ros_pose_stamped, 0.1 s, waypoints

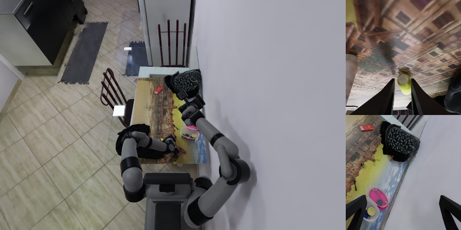R 454 -112 484, 80 0 -60, 37 -79 49, 89. L 400 47 17, 37 34 -87, -68 74 -1, 20. Camera -142 -22 1352, 51 1 -86, 2 -100 0
right_pose: {position: {x: 0.4537, y: -0.1123, z: 0.4837}, orientation: {x: 0.846, y: 0.288, z: 0.426, w: 0.143}}
right_gripper: {position: 0.0890}
left_pose: {position: {x: 0.4000, y: 0.0474, z: 0.0168}, orientation: {x: -0.351, y: 0.900, z: 0.092, w: 0.243}}
left_gripper: {position: 0.0196}

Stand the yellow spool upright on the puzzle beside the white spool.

right_pose: {position: {x: 0.4534, y: -0.1117, z: 0.4830}, orientation: {x: 0.845, y: 0.290, z: 0.425, w: 0.143}}
left_pose: {position: {x: 0.4009, y: 0.0493, z: 0.0170}, orientation: {x: -0.356, y: 0.898, z: 0.094, w: 0.240}}
left_gripper: {position: 0.0140}
